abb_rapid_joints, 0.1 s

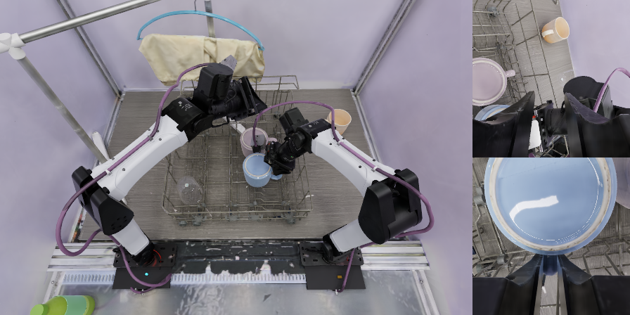R joints 24 88 68 -55 -26 -51, 258 -134 119, 3 50 -87, 98 -18 -7, 16. L joints -43 98 101 -28 2 -48, 355 -63 329, 65 -64 -42, -23 -69 68, 37. Camera -112 -6 856, 50 1 -87, -1 -100 -1
T_ROB_R: MoveAbsJ [24.0,88.3,68.3,-55.1,-25.7,-50.9], vmax, fine, tool0;
T_ROB_R: g_MoveTo 16.2;
T_ROB_L: MoveAbsJ [-43.1,98.2,100.8,-27.5,2.1,-47.9], vmax, fine, tool0;
T_ROB_L: g_MoveTo 37.0;

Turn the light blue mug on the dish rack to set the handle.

T_ROB_R: MoveAbsJ [21.8,91.8,74.4,-60.1,-29.0,-64.8], vmax, fine, tool0;
T_ROB_R: g_MoveTo 0.0;
T_ROB_L: g_MoveTo 36.8;
